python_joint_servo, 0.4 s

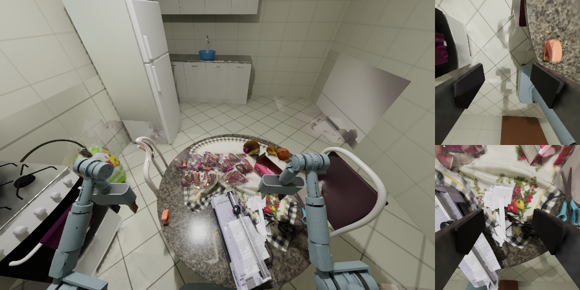R joints 141 -94 -92 -96 -4 120 5, 527 -256 160, 17 -1 -99, -7 -100 0, 74. L joints -120 -89 102 -118 -5 129 -15, 473 410 152, 2 0 -100, 0 -100 0, 73. Base. Head 0 42. Camera 169 -1 812, 74 0 -67, 0 -100 0
right.servo_j([2.461, -1.640, -1.605, -1.667, -0.072, 2.088, 0.093])
right.gripper.move(0.074)
left.servo_j([-2.098, -1.548, 1.788, -2.059, -0.089, 2.253, -0.261])
left.gripper.move(0.073)
base.move(0.000, 0.000, 0.000)
head.move(0.000, 0.728)

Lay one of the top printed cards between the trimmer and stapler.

right.gripper.move(0.072)
left.gripper.move(0.072)
base.move(0.020, 0.000, -0.001)
